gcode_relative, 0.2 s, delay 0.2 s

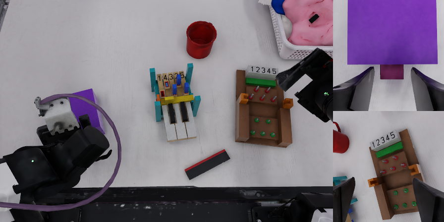R 291 -307 165, 81 -8 -58, -39 -81 -43, 89. L 199 223 58, 74 22 -64, 29 -96 1, 56. Camera -3 6 699, 40 -1 -92, -1 -100 1

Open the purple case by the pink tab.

T2 G91 G1 X0.0 Y0.2 Z-0.4 A0.0 B0.0 C-0.3 S53.8
